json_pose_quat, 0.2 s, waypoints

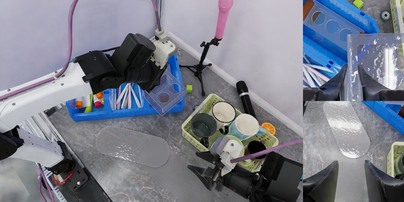R 299 -12 232, -16 92 -35, 99 17 -3, 38. L 403 240 237, 76 -5 -65, -7 -100 0, 11. Camera 145 -3 767, 32 33 -89, 73 -69 0
{"right": {"position": [0.299, -0.012, 0.232], "rotation": [0.443, -0.537, -0.621, -0.360], "gripper": 0.038}, "left": {"position": [0.403, 0.240, 0.237], "rotation": [0.012, 0.908, -0.032, 0.417], "gripper": 0.011}}

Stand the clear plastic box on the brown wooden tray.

{"right": {"gripper": 0.036}, "left": {"position": [0.381, 0.202, 0.248], "rotation": [0.080, 0.884, -0.159, 0.431], "gripper": 0.000}}
